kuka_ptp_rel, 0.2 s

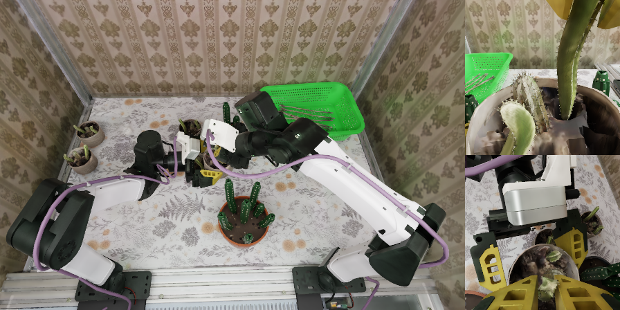R joints 43 85 89 -49 -13 -36, 268 2 297, 34 63 -69, 94 -20 28, 10. L joints -25 93 41 46 62 6, 286 9 218, 6 -100 -5, -100 -6 0, 83. Camera -91 -12 840, 54 -3 -84, -3 -100 2

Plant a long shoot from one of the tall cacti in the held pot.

R: PTP_REL {A1 -0.22, A2 0.52, A3 -0.35, A4 0.17, A5 -0.28, A6 -0.17}
R: GRIP(6.2)
L: PTP_REL {A1 0.00, A2 0.00, A3 0.00, A4 -0.09, A5 -0.03, A6 0.00}
L: GRIP(72.5)
